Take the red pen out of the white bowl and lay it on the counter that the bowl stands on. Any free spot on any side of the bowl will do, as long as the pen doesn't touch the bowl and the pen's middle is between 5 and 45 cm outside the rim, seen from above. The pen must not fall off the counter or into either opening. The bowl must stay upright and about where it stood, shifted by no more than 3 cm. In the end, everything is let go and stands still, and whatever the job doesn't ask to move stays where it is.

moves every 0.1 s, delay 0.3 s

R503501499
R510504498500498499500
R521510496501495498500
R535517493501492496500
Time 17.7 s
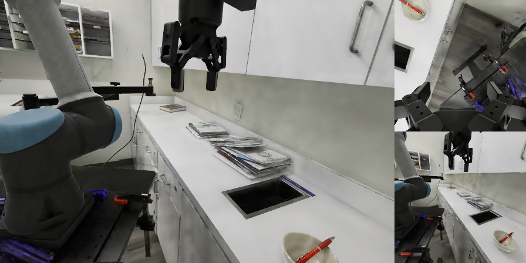C518 R500511343500600498433498426085

R550525491502489495500
R563534489502486493500
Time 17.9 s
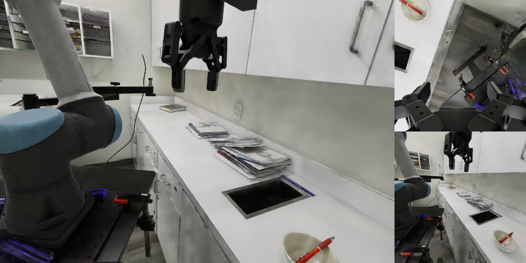C518 R501512343500600498433499426085

R574543488502483492500
R583552487502480490500
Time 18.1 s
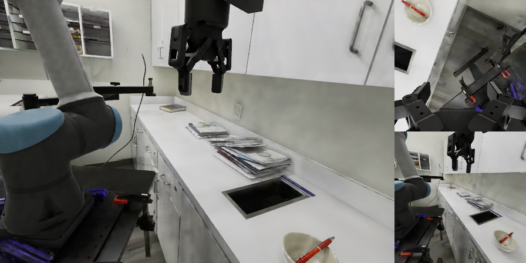C518 R505513342502600498435500424085

R589561487501477489500
R592570489501475488500
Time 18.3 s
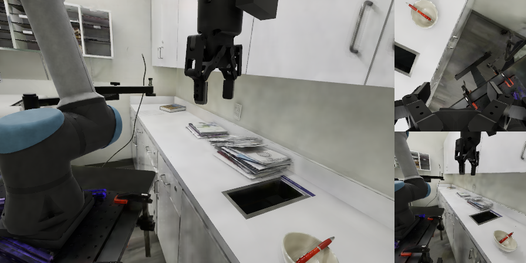C518 R512516341505600499439502421085

R592578491500474487500
R590585494500473486500
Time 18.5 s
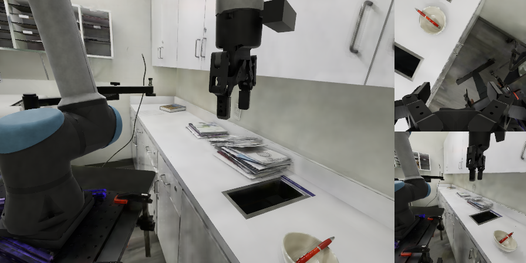C518 R522522339509600500446505416085

R586591497499472485500
R580595500499471485500
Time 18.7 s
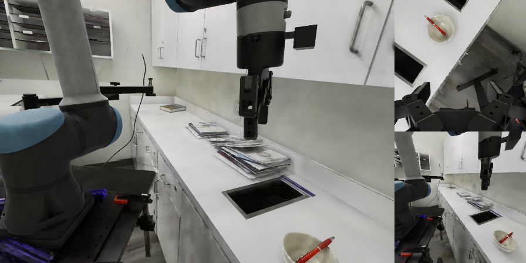C518 R533529337514599502455508411085

R572598504498471485500
R563598507497471485500
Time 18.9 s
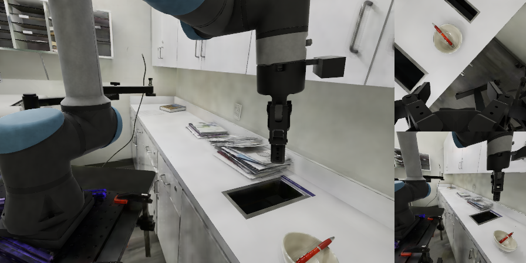C518 R544539335520598503465510407085

R553597510496471485500
R544594513496472485500
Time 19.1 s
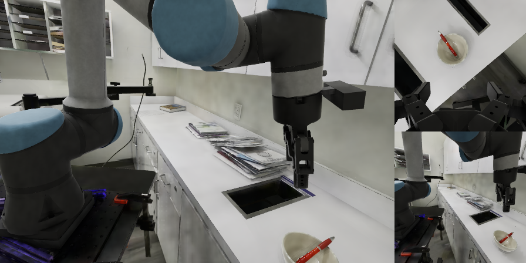C518 R552547335524597505474511404085

R534590515495474485500
R526584517495476486500
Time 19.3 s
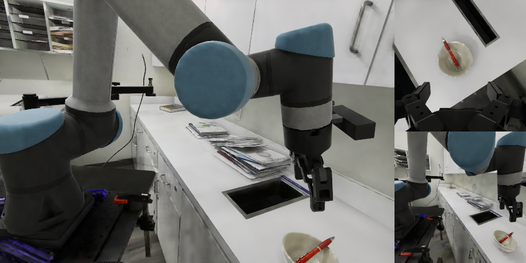C518 R563561335531595508490511401085

R518576518495478487500
R512567518496481489500
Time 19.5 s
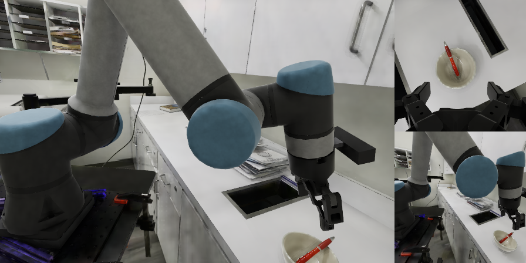C518 R569572336536593510502510400085

R506557516496484491500
R503546514497487493500
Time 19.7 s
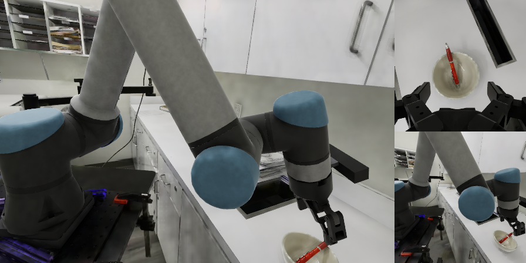C518 R573582338541590512513507401085

R500534511498490495500
R498523508499494497500
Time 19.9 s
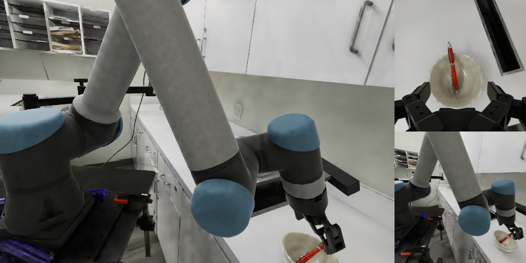C518 R575590340545588513521504402085

R498514506500496498500
R497509504
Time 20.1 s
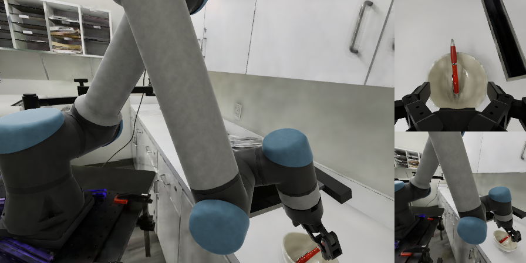C518 R576594341547587514526502403085

R497506503
R497505502
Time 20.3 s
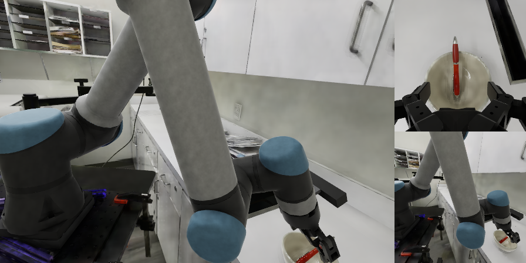C518 R577598342548586515530500405085

R497504501
R498502501
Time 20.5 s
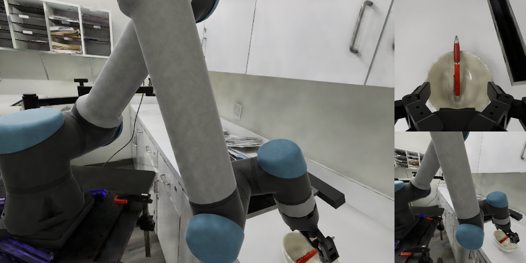C518 R577599342549586516531500405085

hold
hold
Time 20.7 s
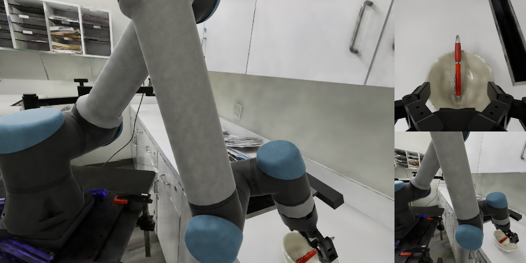C518 R576599343549586516531500405085

hold
hold
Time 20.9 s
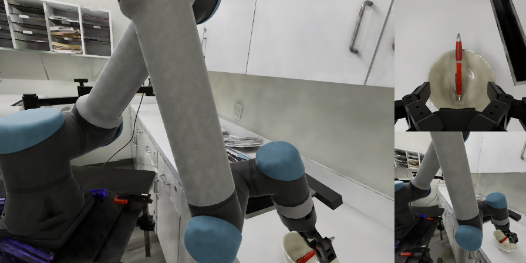C518 R576600343548586517532500405085

R505503501499501501460
R509508502499501500460
R513512504499500500460
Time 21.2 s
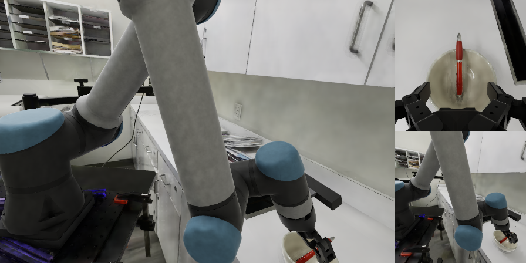C518 R576600343548586517532500405085

R515515505
R517516506500500500462
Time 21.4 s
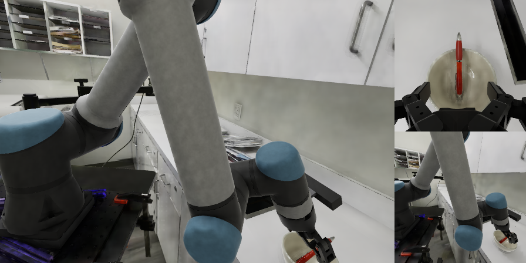C518 R576600343548586516531500405085

R517516507500500500476
R518516507500500500489
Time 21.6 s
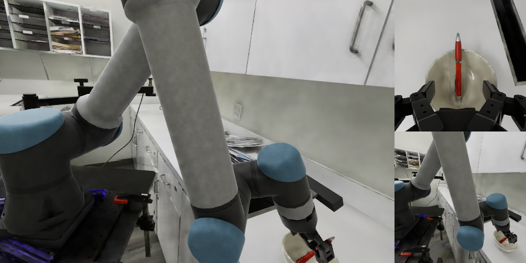C518 R577602343548586516531500405065

R518517507500500500489
R515514506
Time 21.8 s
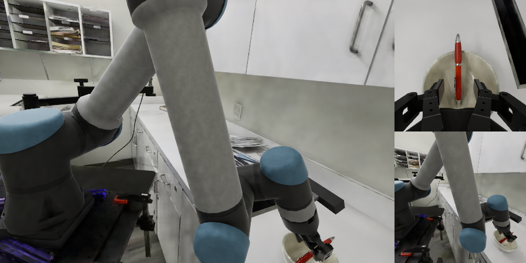C518 R579604344548586516531500405045

R513512506
R512511505
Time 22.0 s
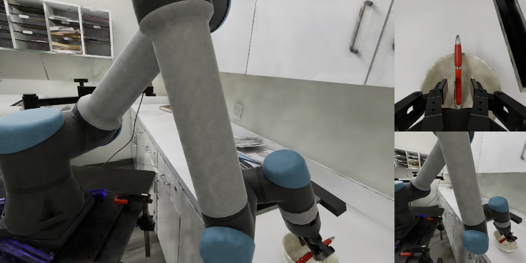C518 R581606344548586516531500405035

R509507504500500499466
R507505503500500499466
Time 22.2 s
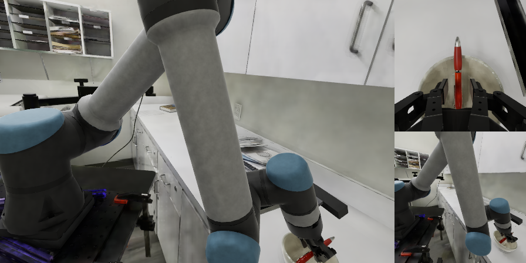C518 R582607345548586516531500405034

R505502502500500499466
R503501502
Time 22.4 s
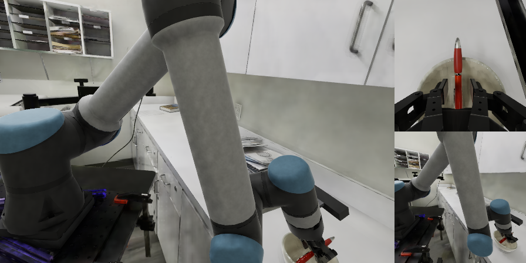C518 R584609346548587516531500405034

R502500502500500500479
R502500502500500500488
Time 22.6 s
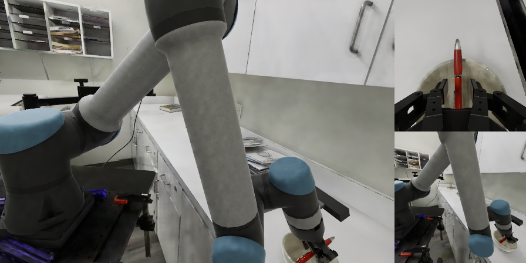C518 R585610346548586516531500405028

R501500501500500500488
R501500501500500500488
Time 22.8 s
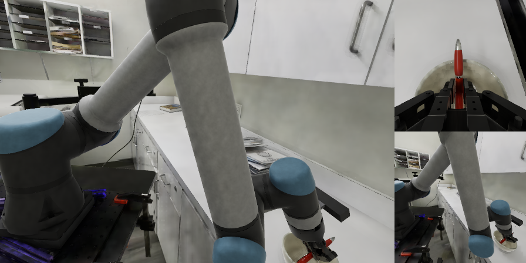C518 R585610346548586516531500405012

hold
hold
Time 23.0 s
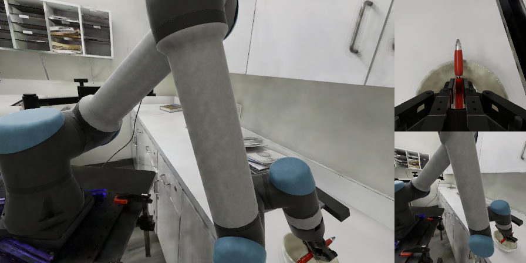C518 R585610346548586516531500405012

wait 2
R499493499498500506490
R498487499495500513490
R498476500493500520490
R498467501491500525490
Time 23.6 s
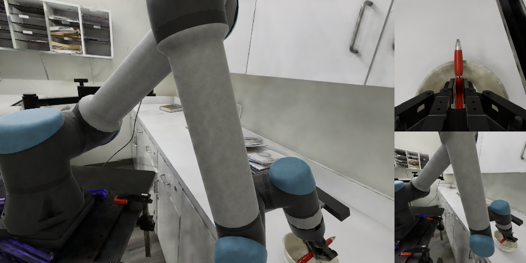C518 R585610346548586516531500405012

R499460506490499528490
R500456510489499529490
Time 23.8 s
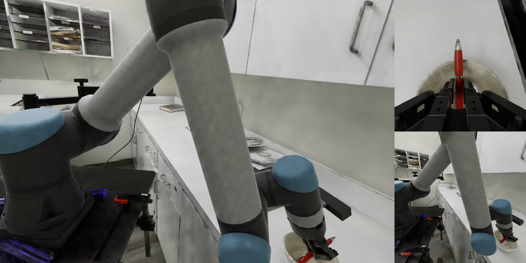C518 R585610346544589515531501405012

R500455515489499530490
R501456519489500530490
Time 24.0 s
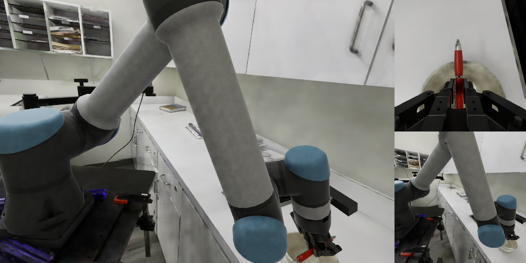C518 R585608346537592513531501405012

R501465516492500522490
R501474511494500515490
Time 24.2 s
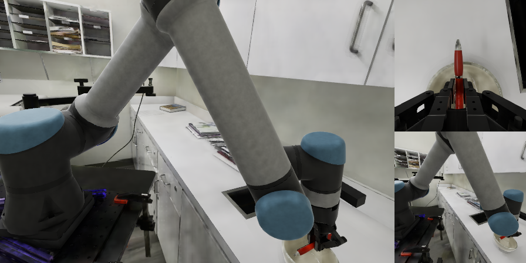C518 R585604347525596509531501405012

R501482506496500508490
R501488503498500503490
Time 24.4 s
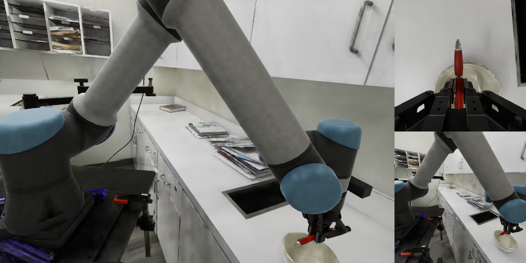C518 R585599349513599505531501405012

R501492501
R501494500
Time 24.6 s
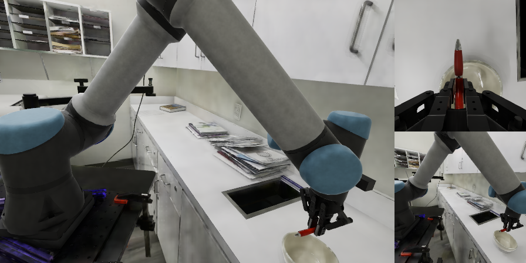C518 R585596351503600502531501405012

R501495500
R501496500
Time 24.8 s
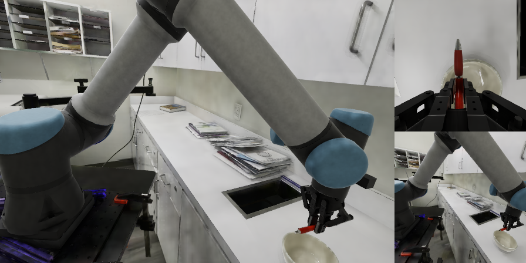C518 R585595352500600500531500405012

R501497500
hold
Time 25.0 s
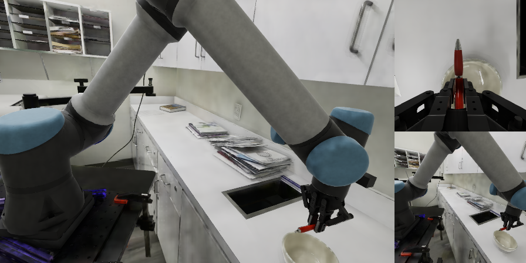C518 R585594352499600500531500405012

hold
hold
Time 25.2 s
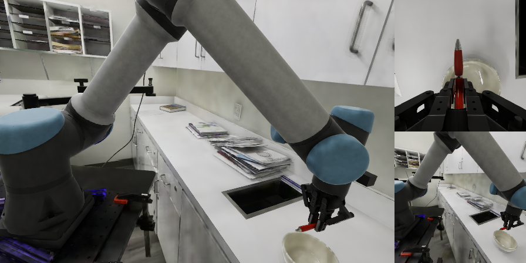C518 R585593352500600500531500405012

R499502500
R499502500
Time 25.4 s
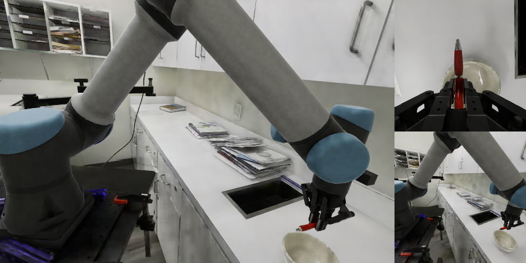C518 R585593352500600500531500405012

R499502500
R499502500
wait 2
R506518526
R512550577
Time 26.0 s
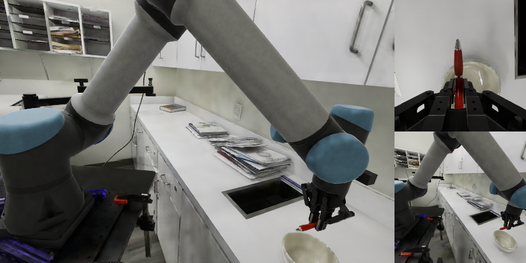C518 R585593352500600500531500405012

R513567603
R511560593
R506545568
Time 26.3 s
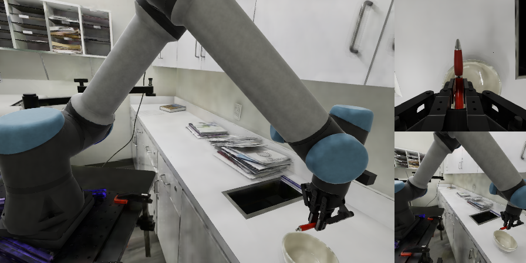C518 R585594354500600500531500405012

R503527540
R501515520
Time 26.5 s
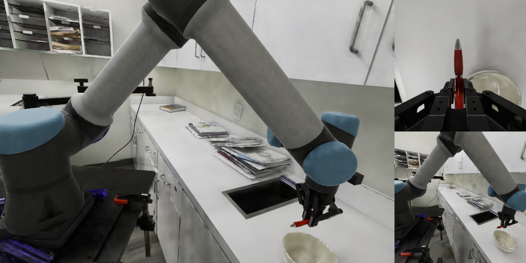C518 R587599361500600500531500405012

R501508510
R501505504
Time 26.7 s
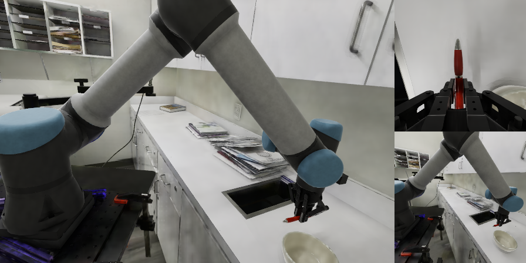C518 R588607374500600500531500405012

R501503502
hold
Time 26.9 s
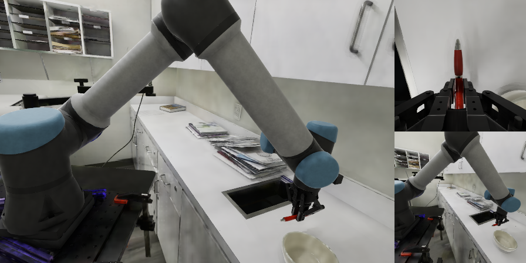C518 R588609377500600500531500405012

hold
hold
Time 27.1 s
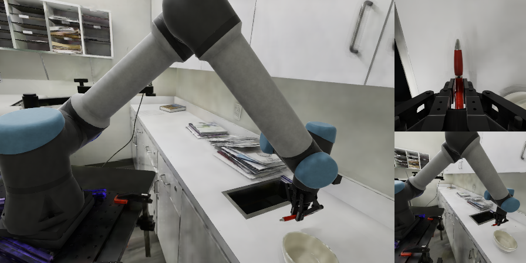C518 R589610378500600500531500405012

hold
R499499499
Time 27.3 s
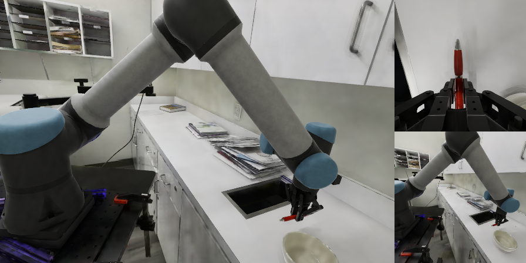C518 R589610378500600500531500405012

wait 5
R500498499
R501498499
R501498499
R501498500
hold
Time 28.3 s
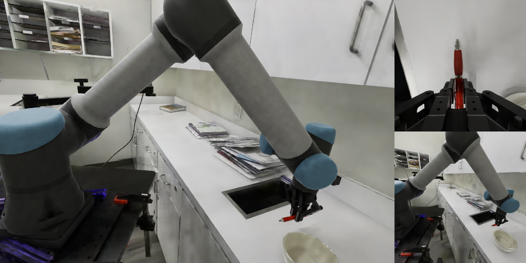C518 R588610378500600500531500405012

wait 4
R501506500
R501512500
R501518500
R500524500
R499527500
R499526500
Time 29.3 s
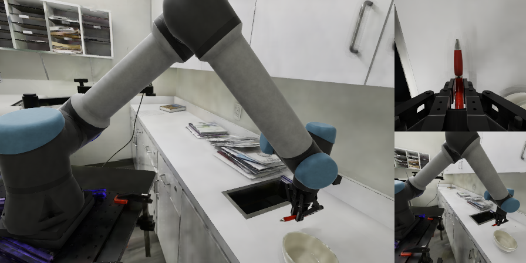C518 R589610378500600500531500405012

R499523500
R499519500
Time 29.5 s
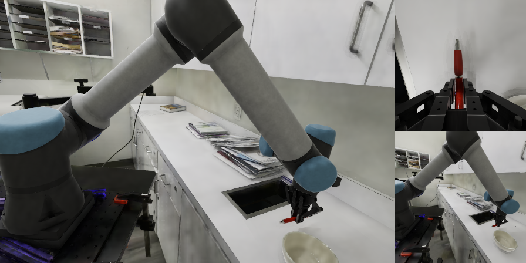C518 R589612378500600500531500405012

R499515500
R499512500
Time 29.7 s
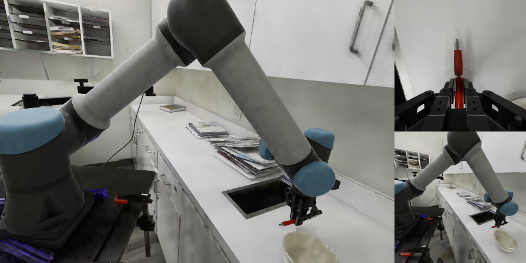C518 R589615378501600500531500405012

R498510500500500501539
R498508500500500501539
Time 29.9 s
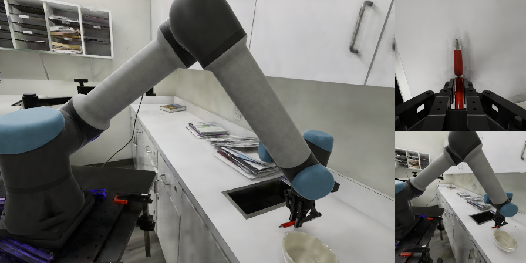C518 R589616378501600500531500405012

R498505500500500501540
R499502500500500501540
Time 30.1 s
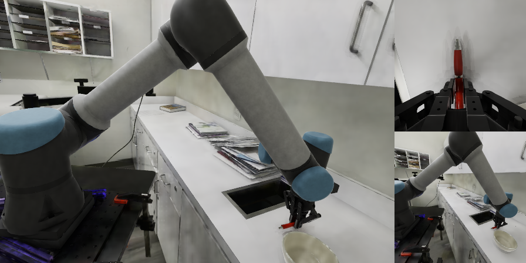C518 R589617378501600500531500405012

R499494500500500501540
R499487500500500501540
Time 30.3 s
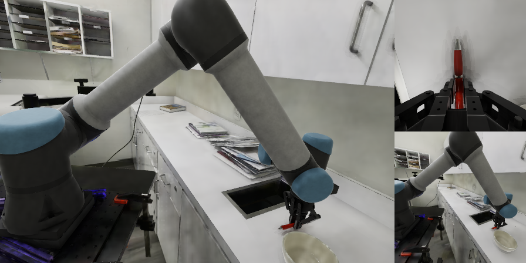C518 R589618378500600500531500405018

R499468500500500500534
R500451500500500500533
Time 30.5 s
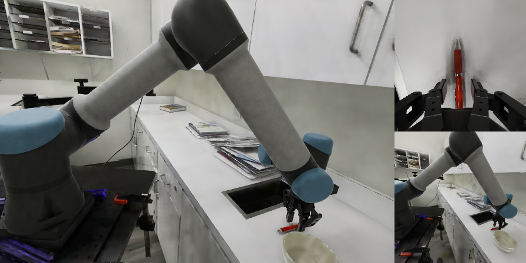C518 R589618378500600500531500405044

R500443500500500500524
R500440500500500500510
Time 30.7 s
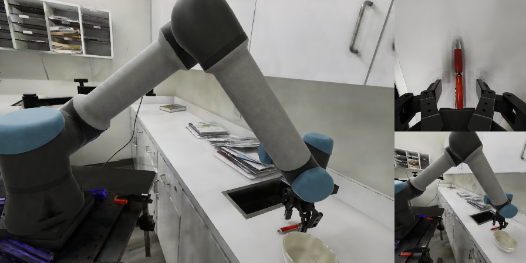C518 R589618378500600500531500405052

R499454500
R500468500
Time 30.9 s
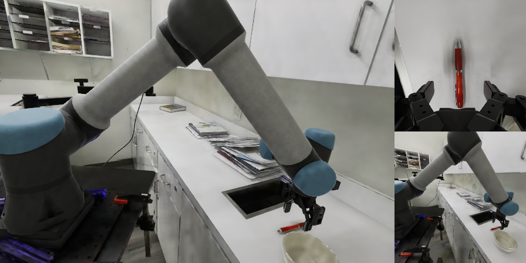C518 R589613378500600500531500405079

R500480500
R500489500
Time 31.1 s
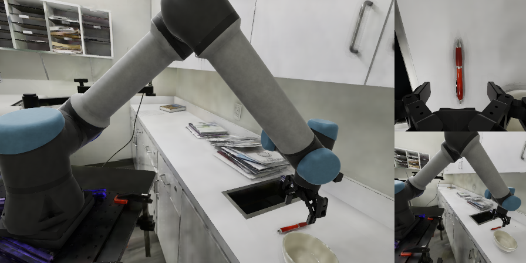C518 R589606378499600500531500405085

R500493500
R501495500
